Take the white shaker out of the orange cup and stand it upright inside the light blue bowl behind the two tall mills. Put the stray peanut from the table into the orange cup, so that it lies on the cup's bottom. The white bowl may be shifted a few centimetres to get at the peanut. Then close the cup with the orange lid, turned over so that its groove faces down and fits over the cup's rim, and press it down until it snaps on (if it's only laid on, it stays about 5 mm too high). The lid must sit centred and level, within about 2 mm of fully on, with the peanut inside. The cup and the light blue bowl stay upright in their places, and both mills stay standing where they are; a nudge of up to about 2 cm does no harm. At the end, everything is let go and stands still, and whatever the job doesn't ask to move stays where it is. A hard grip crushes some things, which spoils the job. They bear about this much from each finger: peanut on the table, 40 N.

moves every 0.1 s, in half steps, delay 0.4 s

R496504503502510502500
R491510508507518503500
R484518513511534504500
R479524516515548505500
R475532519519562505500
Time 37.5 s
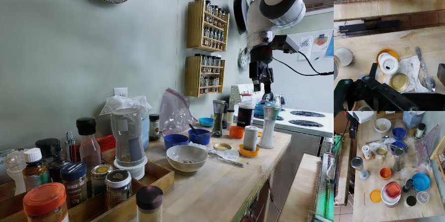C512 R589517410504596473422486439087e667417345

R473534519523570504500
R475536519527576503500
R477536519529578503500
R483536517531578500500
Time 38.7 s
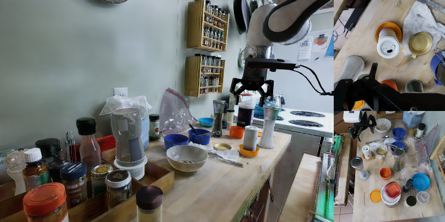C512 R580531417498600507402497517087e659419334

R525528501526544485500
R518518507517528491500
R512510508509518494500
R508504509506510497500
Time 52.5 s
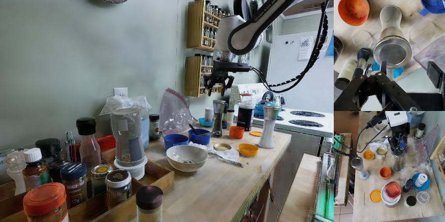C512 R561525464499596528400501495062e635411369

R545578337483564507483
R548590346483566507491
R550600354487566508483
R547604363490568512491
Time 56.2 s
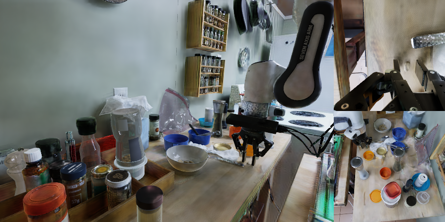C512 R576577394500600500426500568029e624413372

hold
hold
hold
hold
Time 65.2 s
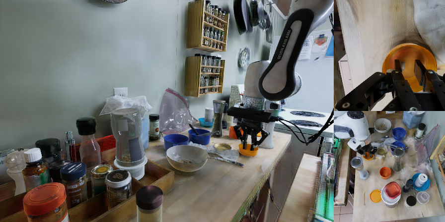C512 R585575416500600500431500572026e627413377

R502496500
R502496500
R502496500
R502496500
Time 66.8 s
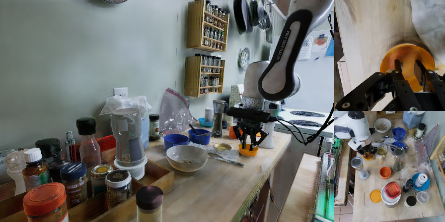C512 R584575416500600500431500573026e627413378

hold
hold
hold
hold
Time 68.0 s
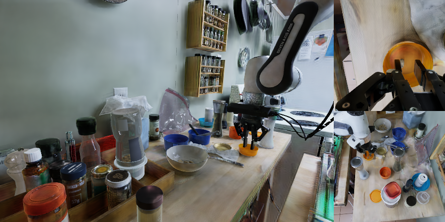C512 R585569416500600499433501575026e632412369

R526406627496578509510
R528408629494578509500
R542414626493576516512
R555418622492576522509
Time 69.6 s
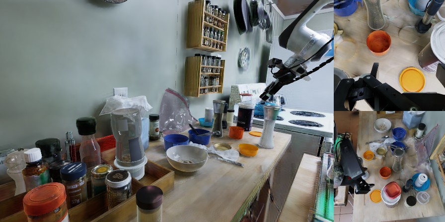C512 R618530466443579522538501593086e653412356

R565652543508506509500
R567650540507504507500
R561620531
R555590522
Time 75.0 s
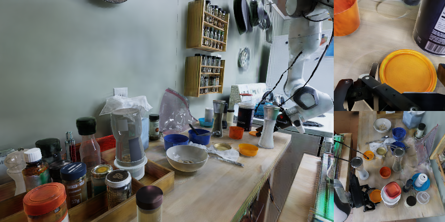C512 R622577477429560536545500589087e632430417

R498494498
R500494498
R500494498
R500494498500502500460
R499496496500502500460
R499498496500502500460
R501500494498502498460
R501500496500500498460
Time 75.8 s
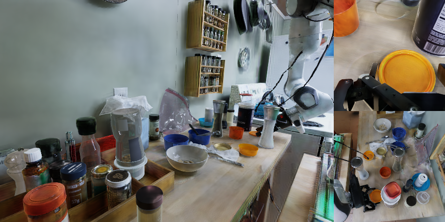C512 R622576478429560536545500589086e633429417

R502500498500500498460
hold
hold
hold
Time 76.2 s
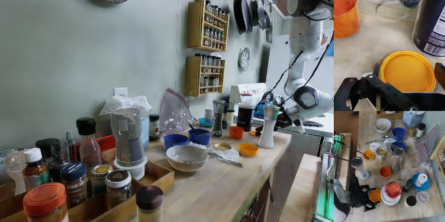C512 R621576477428560537546500589080e633429416

hold
hold
hold
hold
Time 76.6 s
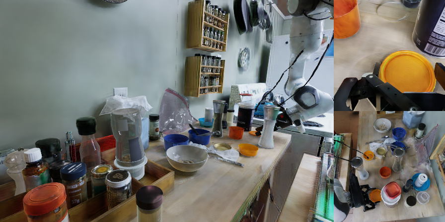C512 R621576477429560537546500589080e633429416

hold
R506478497502498498490
R511454494504496497490
R509448492517484491490
R508446488530474486490
R508452486547460479490
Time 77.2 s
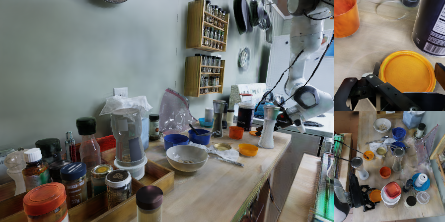C512 R622576477429560537546500589080e633428415

R507460482556452473490
R511464482567442465490
R515466483574436462490
R519470482580432459490
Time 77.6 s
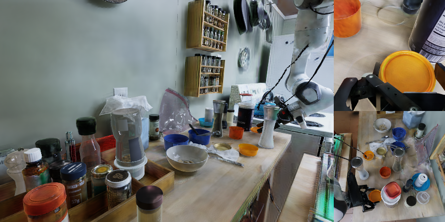C512 R623570478430560538539489591080e635425411

R523472483582430458490
R525478483583430456490
R526480485583430456490
R526486487585430455490
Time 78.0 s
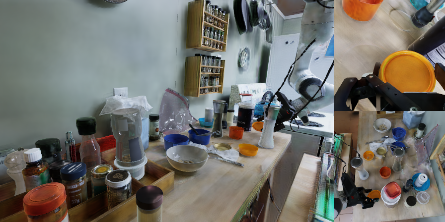C512 R624565476429559538509453588080e638421406

R526490489585430455490
R526494489585430455490
R525498491585430455490
R521502494585428455490
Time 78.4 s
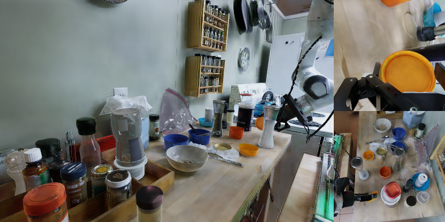C512 R627562475429559539468424557080e640419402

R518504497586428457490
R514510497586428457490
R512514500586428457490
R512522500582432458490
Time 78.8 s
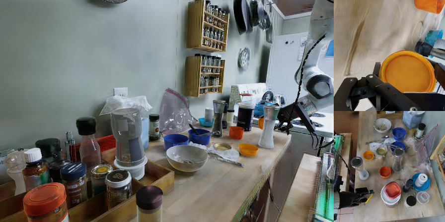C512 R630562474430559540438422506080e641419402

R513528502576436461490
R511530506567446467490
R512530510560452470490
R511530514549462479490
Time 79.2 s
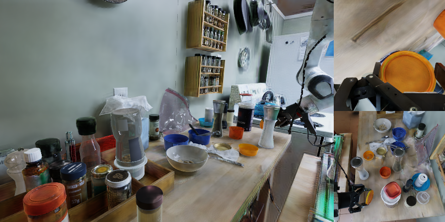C512 R631562473429558540429447453080e641419402

R511530516540470484490
R513532516527480491490
R515536514515488495490
R513532514510494498490
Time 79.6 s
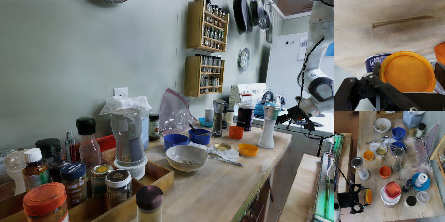C512 R631565472429558540440480422080e641421405

R509524515506496501490
R507518515
R507512517
R507510517505498503514
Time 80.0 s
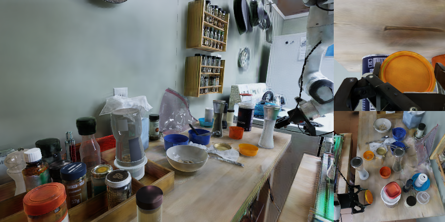C512 R632568472429557540447494415080e640423408

R507510517505500503508
R508512513502500502507
R505512507
R501508504
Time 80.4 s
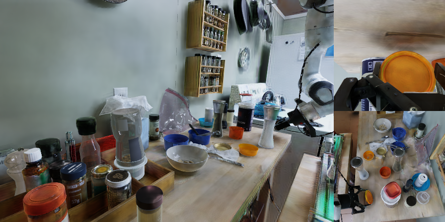C512 R632569472429557540448495415080e639424410

R498502500
hold
R500494498
R500494498
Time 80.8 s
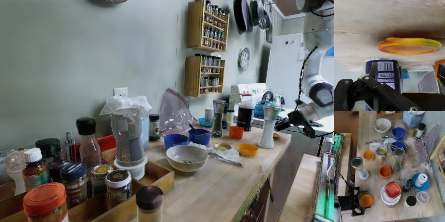C512 R634570474428556541448496415087e639426413

R500494498
R500494498
R500494498
R500494498
R500494498
R500494498
R500494498
R500496498
R500496498
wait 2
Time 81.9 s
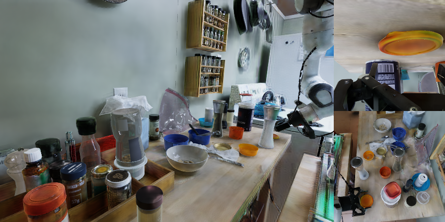C512 R633571474428556541448496414087e639426414

hold
hold
hold
hold
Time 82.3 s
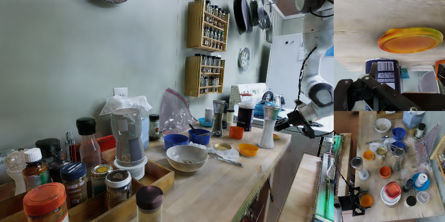C512 R633570474428556541448496414087e639426413

hold
R502504498495502493500
R504504497491504485500
R504502497483506477500
R502496498478510470500
R501492496470514461500
R501488494465518454500
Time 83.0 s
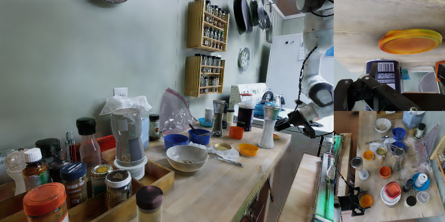C512 R634571474429557541448496415087e639425412

R500488490462518450500
R500488490462516450500
R500492492465516456500
R503496493468514459500
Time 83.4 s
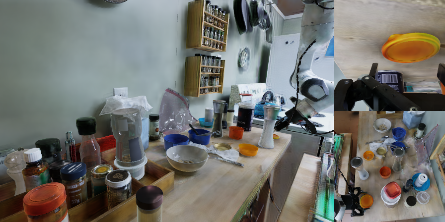C512 R637572473443574537443497418087e637421406

R505500493471514465500
R505502493471512467500
R505504493474512470500
R507504493474512472500
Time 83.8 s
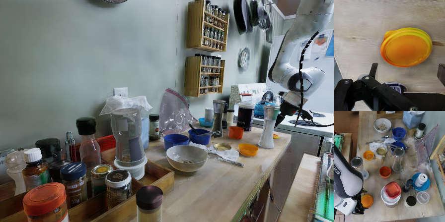C512 R638571472467591525436498423087e634418397

R509506492476512472500
R510508490476512472500
R506524491479510477500
R506542491483506483500
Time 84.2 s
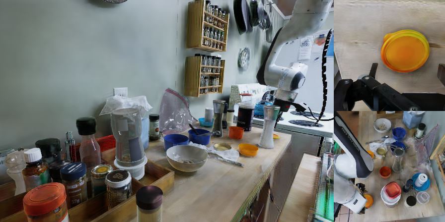C512 R639570471484598513432499427087e631417396

R511542496485504486500
R513534502488504490500
R507526507490504492500
R503518507493504495500
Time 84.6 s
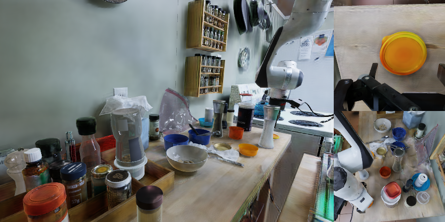C512 R638570470495600505429500430087e629417395

R501516506493504497500
R499514506493504497500
R499512506493502497500
R501510506
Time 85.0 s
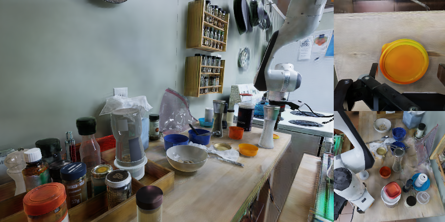C512 R640573469499600503429501430087e626419397

R503506504
R504504501
hold
hold
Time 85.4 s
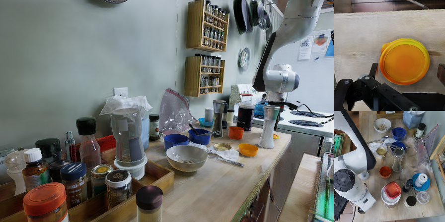C512 R640574470500600501428500431087e624420398

R498496498
R495496497
R495496497
R495496497
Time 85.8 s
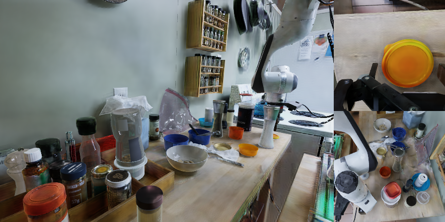C512 R640575470501600499428500431087e622421400

R495496497
R495496497
R493500497
R493506495
R495512495
R499516496
R506518499
R512520500
R514518501
R517516503503496495500
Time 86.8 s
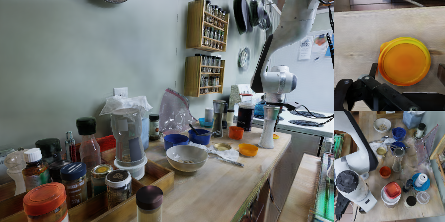C512 R638576470500600499427499432087e622421400

R517514505503496493500
R518512507503496493500
R520510507503496493460
R520510507503496493460
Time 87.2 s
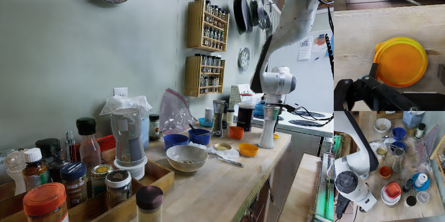C512 R637577469497600499426497432087e622422401

R517510505503496493460
R511510502499496496460
R509516492497496496460
R500500500500500500460
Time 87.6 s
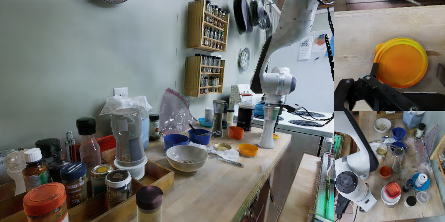C512 R638577469498600499427498432080e622422401

R500500500500500500460
R499502496500500500463
R501504496498500498473
R503506493498500498483
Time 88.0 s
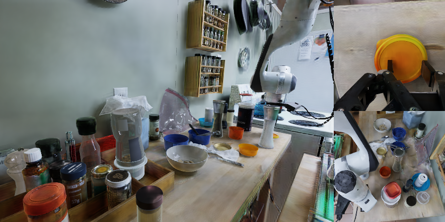C512 R638576472497600502427500432041e623421400

R501504494498500498493
R501504494
R501504494
R503500493498500498540
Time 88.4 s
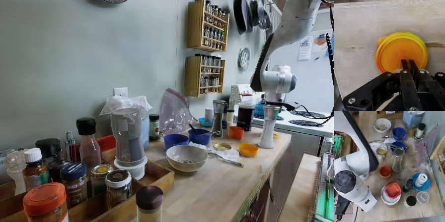C512 R637575472497600503427500432003e624421400

R505494493495500497540
R509494492495498495540
R515496491493498495540
R517498491493500495540
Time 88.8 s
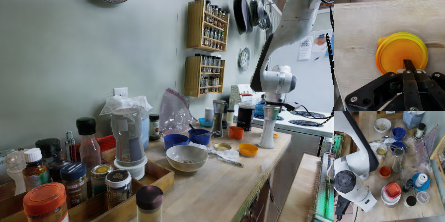C512 R638575472497600503427500432001e624421400

R521502490493502495540
R515506493495502495540
R509508494495502497539
R506510497497502496530
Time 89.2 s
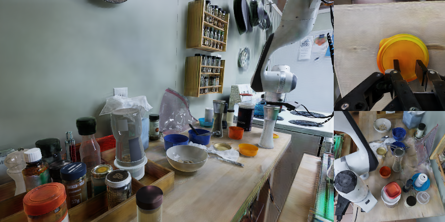C512 R639575472498600502428500431034e624421400

R502510500498502498521
R498506502498502498512
R499504504
R499500506
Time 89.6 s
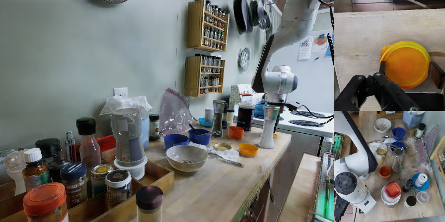C512 R641576471500600500428500431070e623421401

R498498509
R498498509
R498498509
R497498507
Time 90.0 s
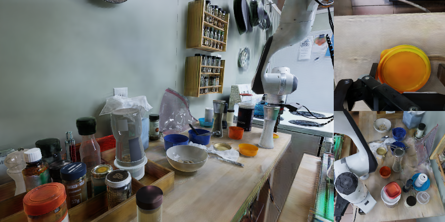C512 R641577470501600499428500430087e622422402

R499500504
hold
hold
hold
hold
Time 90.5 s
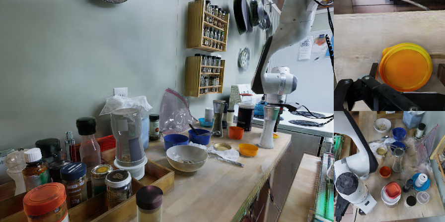C512 R641577471501600499428500431087e622422402

hold
hold
R498504500
R498508502
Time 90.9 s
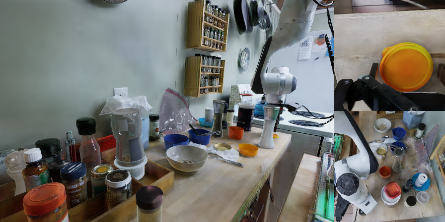C512 R641577471501600499427500431087e622422402

R498512502
R500516502
R502516502
R505516503
R507512505
